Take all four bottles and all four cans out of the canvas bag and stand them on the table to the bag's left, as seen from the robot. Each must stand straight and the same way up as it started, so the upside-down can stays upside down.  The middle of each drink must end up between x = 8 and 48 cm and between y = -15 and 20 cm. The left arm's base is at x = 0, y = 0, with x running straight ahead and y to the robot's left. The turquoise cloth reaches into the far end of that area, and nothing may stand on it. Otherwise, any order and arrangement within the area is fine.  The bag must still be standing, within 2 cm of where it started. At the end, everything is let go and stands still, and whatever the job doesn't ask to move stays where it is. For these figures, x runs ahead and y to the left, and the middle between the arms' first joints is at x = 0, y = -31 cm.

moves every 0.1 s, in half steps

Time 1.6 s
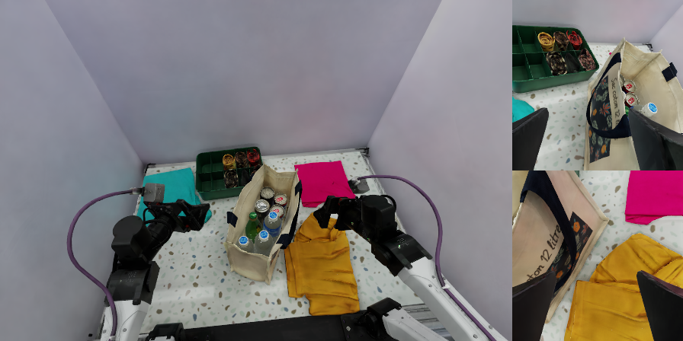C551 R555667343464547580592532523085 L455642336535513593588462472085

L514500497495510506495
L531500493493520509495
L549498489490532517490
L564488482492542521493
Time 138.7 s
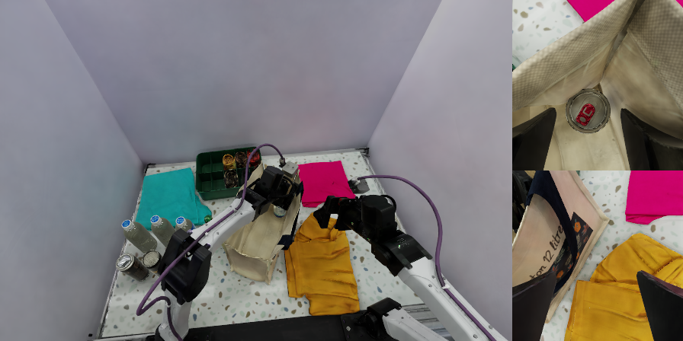C551 R555667343463548580592532523085 L523687371546561565582499442068

L509524511
L511518511
L511514513506502497500
L511516513506502497500
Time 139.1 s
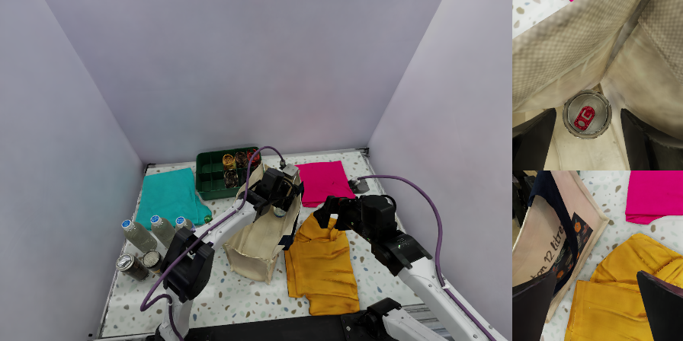C551 R555667343463548580592532523085 L524690371546561564582499442068

L509516513
L509512513
L509510511
L507506511
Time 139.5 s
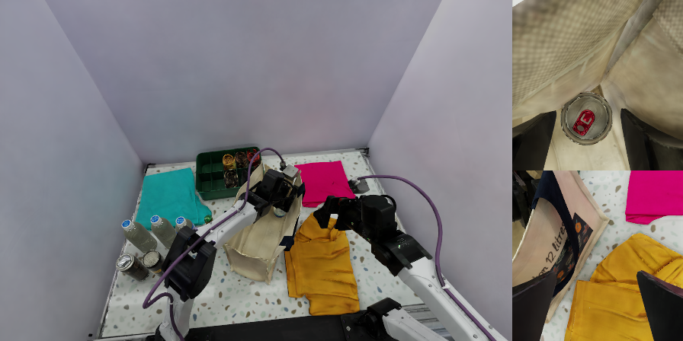C551 R555667343463548580592532523085 L524691372546561565582499442068

L507506509
L507504509
L507504507
L507504507
L507504507
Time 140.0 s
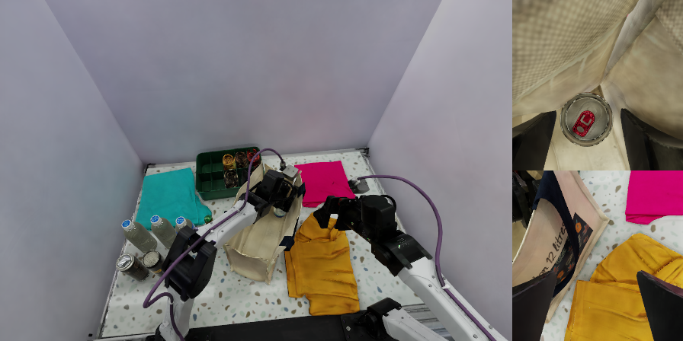C551 R555667343463548580592532523085 L524692372547560565582499442068

L505502507
L503500506
L502496504
L502496502
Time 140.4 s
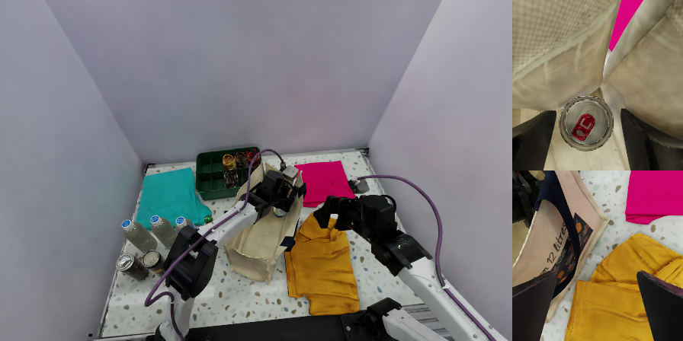C551 R555667343463548580592532523085 L525693373547560565582499442068

L502496502
L502496502
L500496502
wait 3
L502498500500500500490
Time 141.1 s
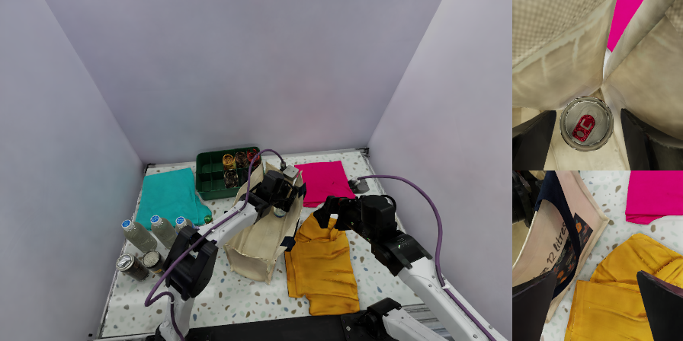C551 R555667343463548580592532523085 L525692373547559565581500442067

L502498500500500500490
L500498500500500500460
L500500500500500500460
L500500500498500500460
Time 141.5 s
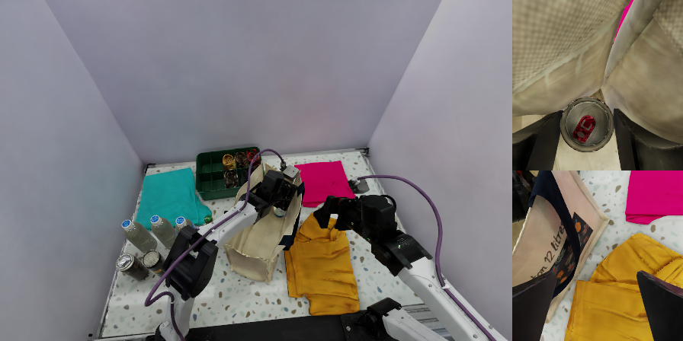C551 R555667343463548580592532523085 L525692373547559566581500442053

L500500500498500500460
L505462509507500495460
L512422517513500489490
L507376507513500489490
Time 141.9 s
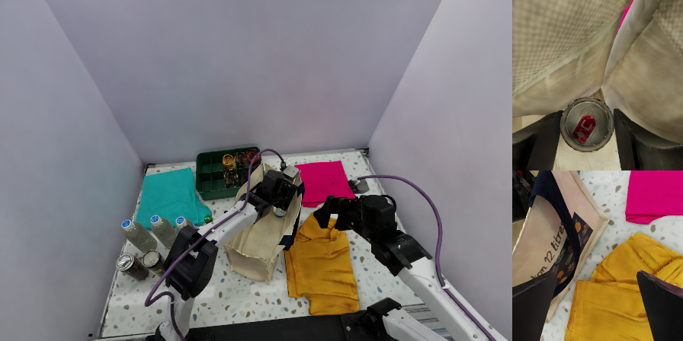C551 R555667343463548580592532523085 L525692373547559566581500442053

L503332494513500489490
L503342494513500489490
L492322477513500489490
L490348477513500489490
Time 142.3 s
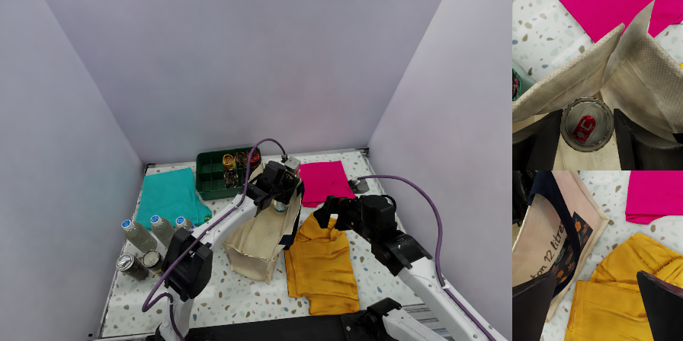C551 R555667343463548580592532523085 L525681373547560565581500442053

L483324464513500489490
L489346471515500489490
L485322464513504489490
L489348471513504487490
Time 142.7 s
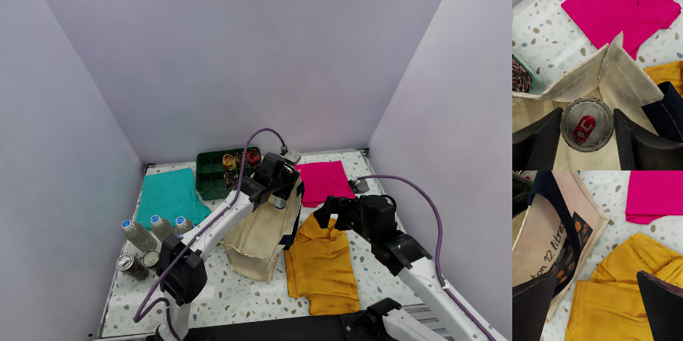C551 R555667343463548580592532523085 L523668370547559565581500441053

L482326462513506489490
L483358466513506489490
L476336459511512491490
L479364466511510491490
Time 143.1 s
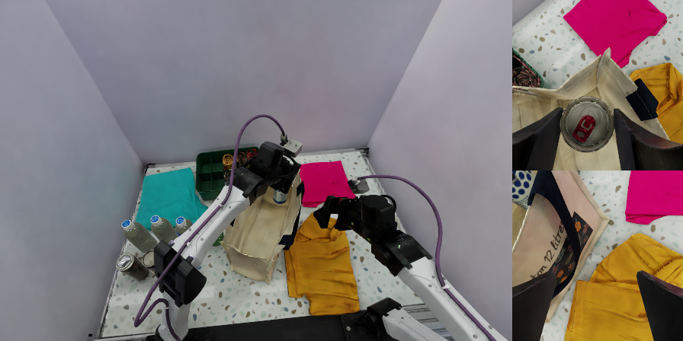C551 R555667343463548580592532523085 L522654368550557565579500439053

L476340459511514491490
L468342457513518489490
L457336448515520489490
L445348440517520486490
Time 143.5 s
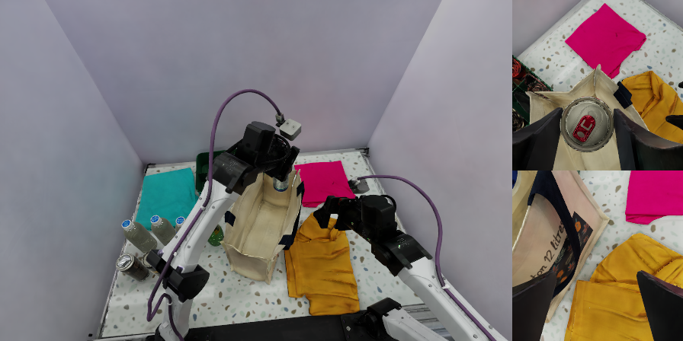C551 R555667343463548580592532523085 L520633364557550565575501434053

L442368436517520486490
L440408434509512491490
L436414430507502493490
L431412425507492495490
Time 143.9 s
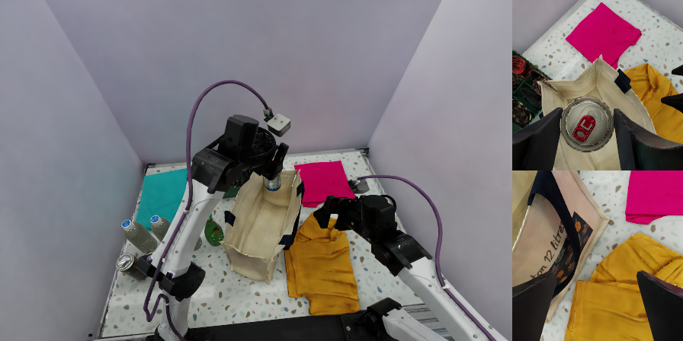C551 R555667343463548580592532523085 L512625359559550563573500431053

L425414424507486495490
L413424427504476496490
L404436430500470500490
L396450434498464500490
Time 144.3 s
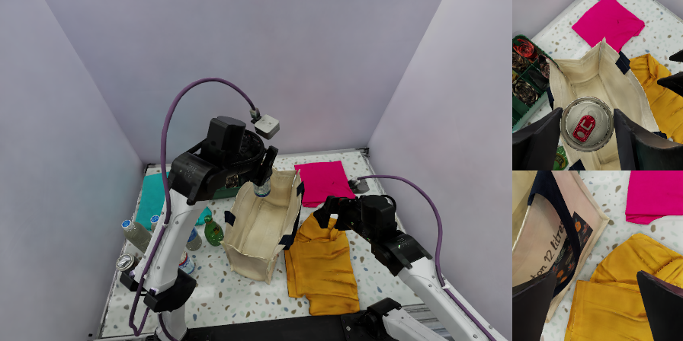C551 R555667343463548580592532523085 L503620350554553565577501436053

L396462436496464498490
L394468436498464496490
L392460431505464492490
L398454434509464491490
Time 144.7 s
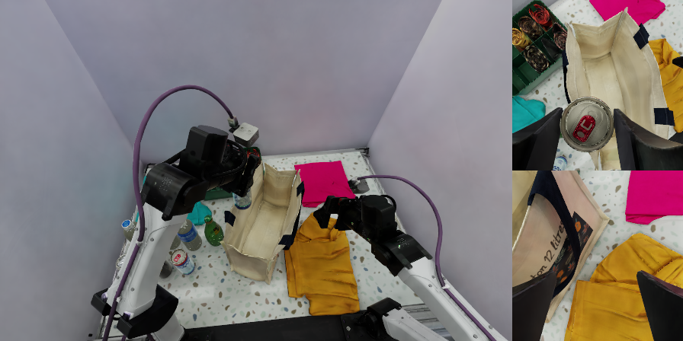C551 R555667343463548580592532523085 L489621342542559569585501448053

L403454438513464489490
L409456445513464489490
L408464449511464489490
L410466451511464489490
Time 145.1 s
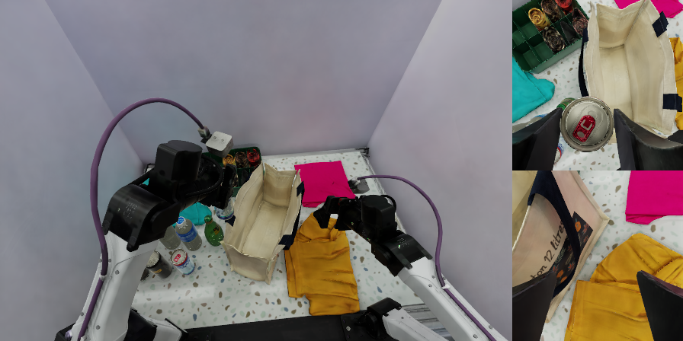C551 R555667343463548580592532523085 L478619334534558574591501458053

L408472449511466491490
L409482445509466493490
L411490443509466493490
L422514450509470493490
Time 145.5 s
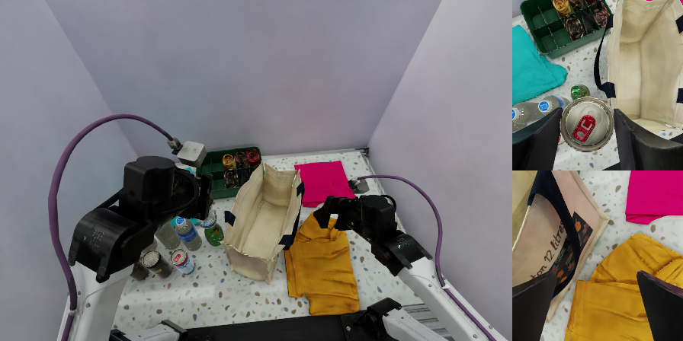C551 R555667343463548580592532523085 L466618327524557579596501471053

L432534457509474495490
L454550475509480493490
L474548496515486491490
L491548511519490490490
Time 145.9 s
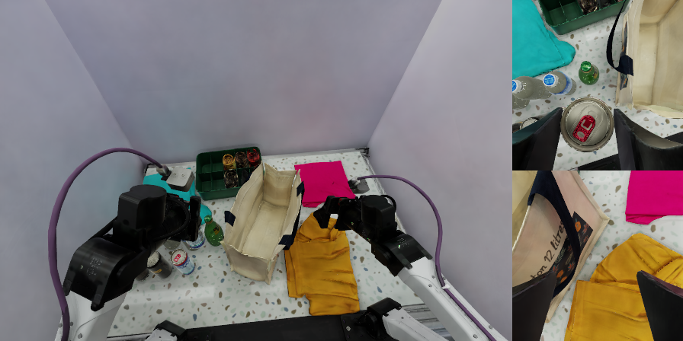C551 R555667343463548580592532523085 L457633319516561577598501479053

L498548520521492490490
L500544522523492490490
L500540522523492488490
L500538522523492488490
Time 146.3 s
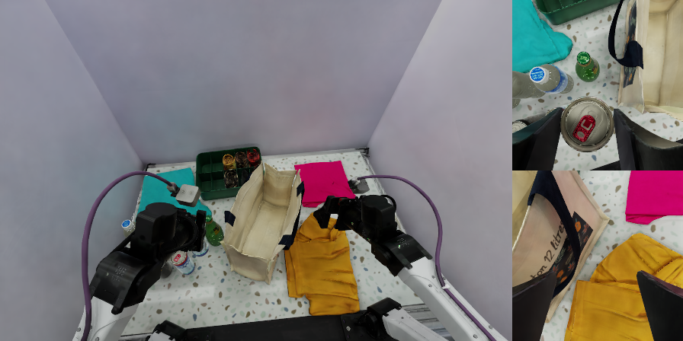C551 R555667343463548580592532523085 L457648319515562577598501479053

L498540522523492490490
L500542522523492490490
L500544522523492490490
L500542524523492490490
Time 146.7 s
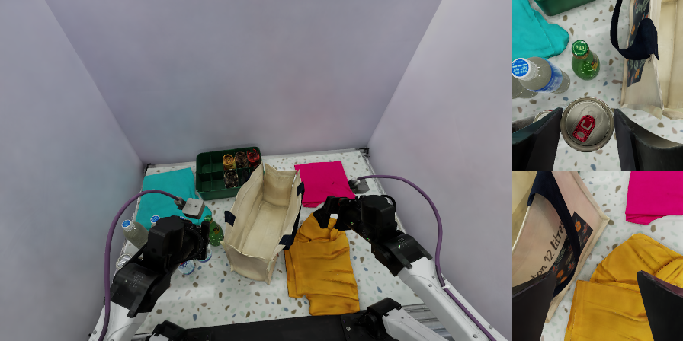C551 R555667343463548580592532523085 L457662318516561577598501479053

L500542524523492490490
L499542526521492490490
L499542526521492490490
L499542526521492490490
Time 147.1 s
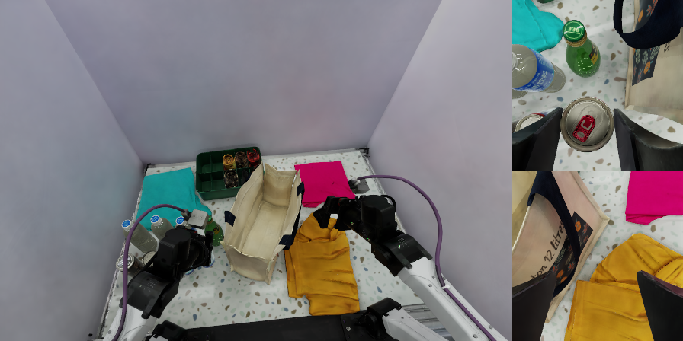C551 R555667343463548580592532523085 L457677318515561577598501479053

L499542526523492490490
L499514526523492490490
L501506528523492490490
L501498530523492490490
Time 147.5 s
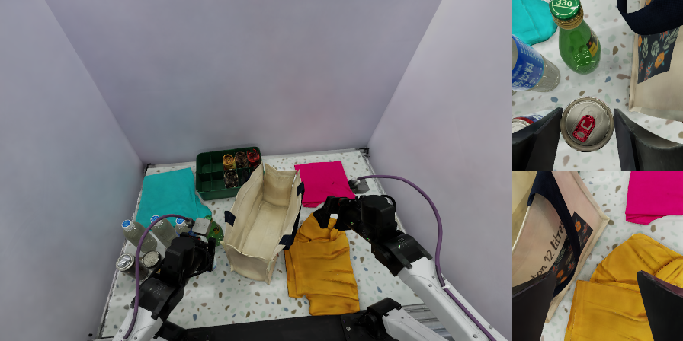C551 R555667343463548580592532523085 L457686318516561578598501479053

L499500528521492490490
L498502522517492492490
L498496520517492492490
L498492518515492493490
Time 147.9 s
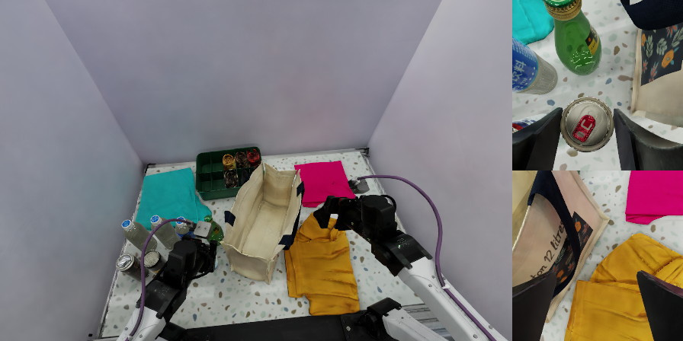C551 R555667343463548580592532523085 L457691319516560579598501480053

L497492512511494493490
L495490510509494495490
L495490508509494495490
L495494506506494497490
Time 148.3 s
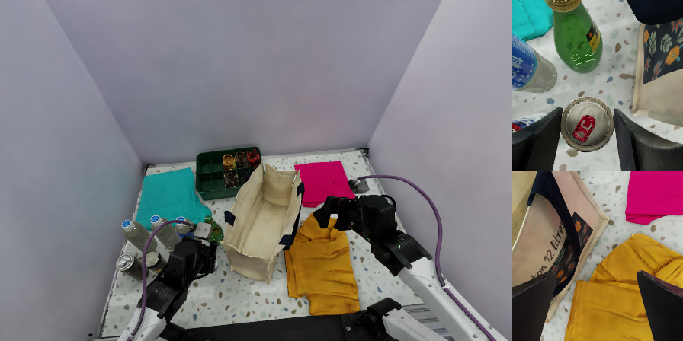C551 R555667343463548580592532523085 L457693319515560578598501480053

L496496504504494496490
L496496502504494496490
L496498502502494496490
L496498502502494496490
L496498502502494496490
L496498502502494496490
L496498502502494496490
L496498502502494496490
L496498502502496498490
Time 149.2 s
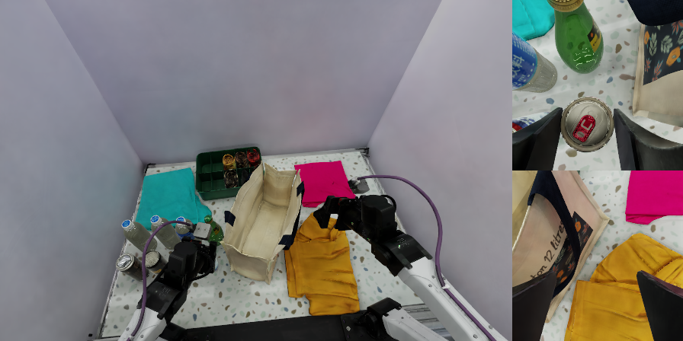C551 R555667343463548580592532523085 L457693319515560579598500481053

L496498502
hold
hold
hold
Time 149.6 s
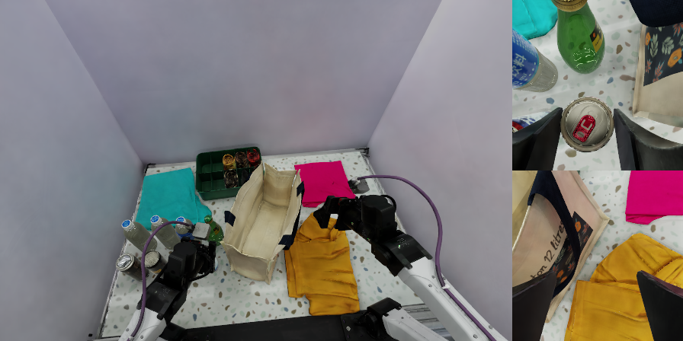C551 R555667343463548580592532523085 L456693319514559579598499482053

hold
L500498500502500500517
L500498500502500500517
L500498500502500500516
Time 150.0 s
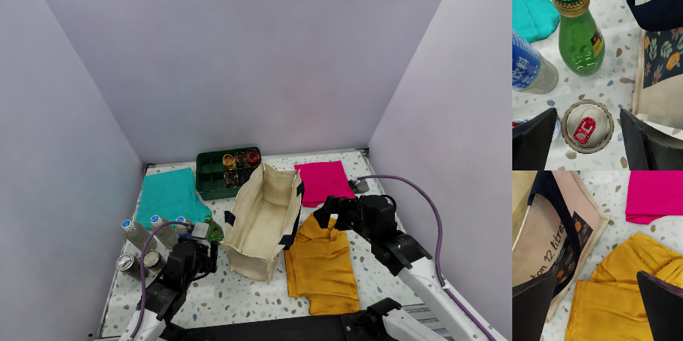C551 R555667343463548580592532523085 L456692319514558580599499483067

L500504498
L497476486494500501500
L494442479494500503500
L475400467490494503500
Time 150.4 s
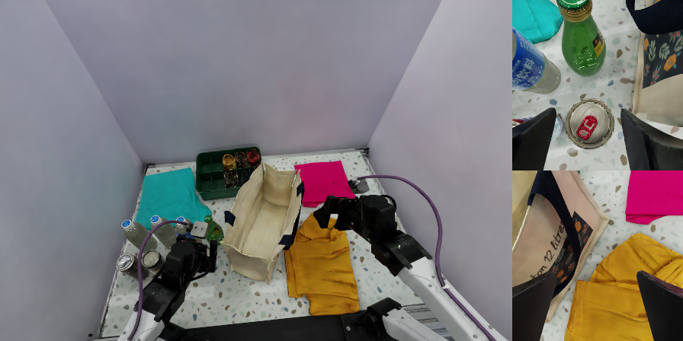C551 R555667343463548580592532523085 L456690319514558580599500483069

L458370460490488501500
L433378447480480502500
L418402434470476503500
L417418424462476502500
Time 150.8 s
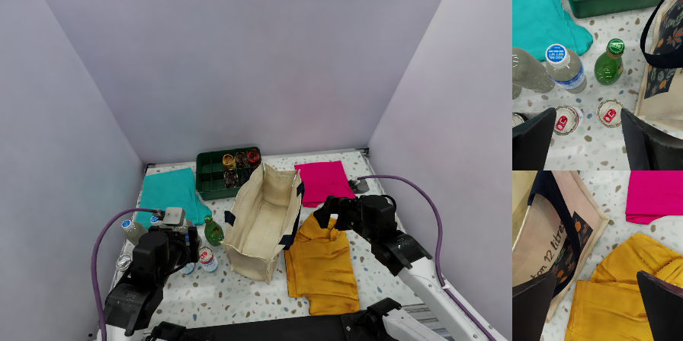C551 R555667343463548580592532523085 L444661317501554584600499499069

L421424422458480502500
L441446428460488500500
L460462434462494498500
L489492445468504497500
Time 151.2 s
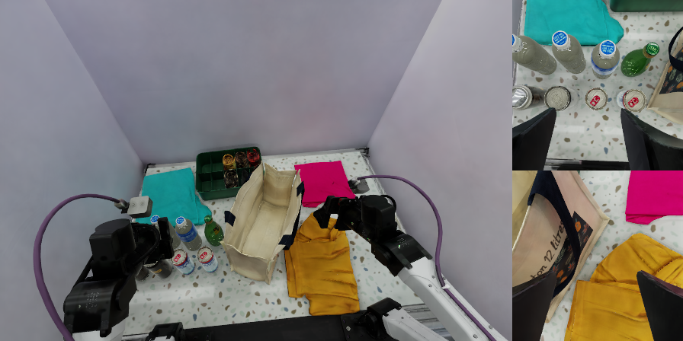C551 R555667343463548580592532523085 L432649311489561578599500514069

L506504456476510496500
L515512469482512496500
L514510475486510497500
L514504483490510497500
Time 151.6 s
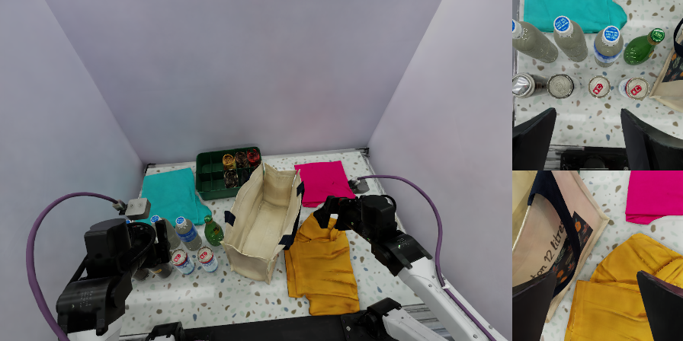C551 R555667343463548580592532523085 L431649307489567573599501514069

L513500487492508497500
L513500489494508497500
L511500491496508498500
L509502493496506498500
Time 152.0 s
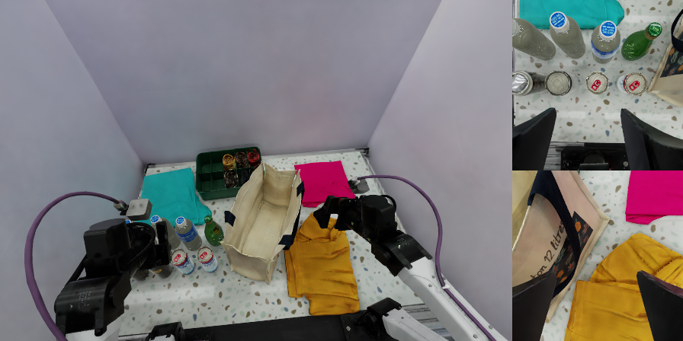C551 R555667343463548580592532523085 L432649306492569572599500511069

L507502495
hold
hold
hold
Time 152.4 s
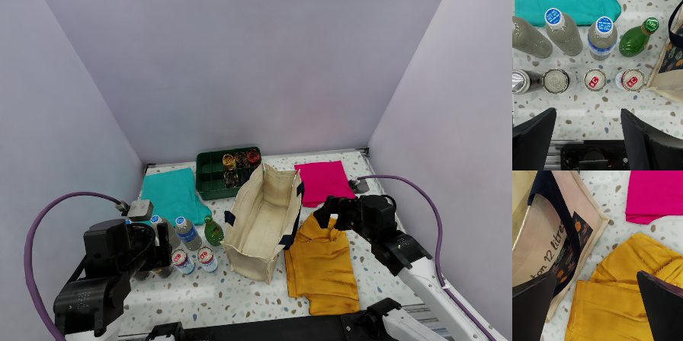C551 R555667343463548580592532523085 L433649306493570571600500510069

hold
hold
hold
hold
